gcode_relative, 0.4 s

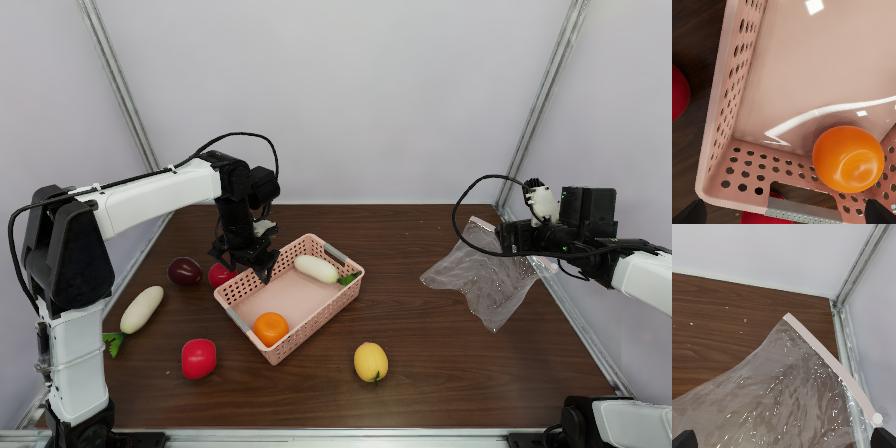R 362 -401 207, 87 -2 -49, 6 -99 15, 95. L 298 190 137, -5 -1 -100, -42 -91 3, 90. Camera -173 1 651, 78 0 -63, 0 -100 0

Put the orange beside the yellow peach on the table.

T2 G91 G1 X-19.3 Y-18.5 Z6.9 A-2.9 B1.6 C-9.4 S90.0
